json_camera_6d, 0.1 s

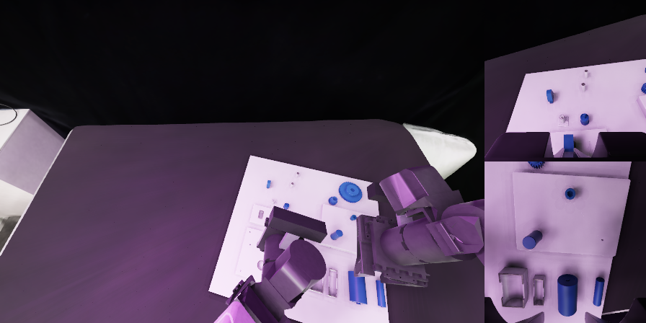R 252 225 398, -1 50 87, 98 18 -10, 48. L 81 151 501, 19 -52 83, 95 31 -2, 9. Camera 547, 0 -54 -84
{"right": {"position": [0.252, 0.225, 0.398], "rotation": [0.205, -0.848, 0.489, 0.979, 0.182, -0.095], "gripper": 0.048}, "left": {"position": [0.081, 0.151, 0.501], "rotation": [0.241, -0.796, -0.555, 0.952, 0.305, -0.024], "gripper": 0.009}}

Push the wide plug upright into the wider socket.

{"right": {"position": [0.251, 0.243, 0.400], "rotation": [0.213, -0.825, 0.524, 0.977, 0.183, -0.109], "gripper": 0.048}, "left": {"position": [0.083, 0.146, 0.501], "rotation": [0.233, -0.784, -0.575, 0.952, 0.305, -0.029], "gripper": 0.000}}
